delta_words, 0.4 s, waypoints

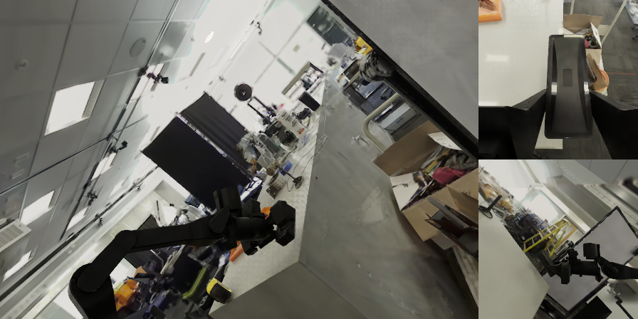R -131 276 727, 33 73 60, 90 -5 -44, 44. Camera 342, -8 7 99, 65 76 0

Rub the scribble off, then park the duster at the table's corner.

R left 44 down 29 away 8 tipnear 5 ccw 4 tipleft 5 close 44
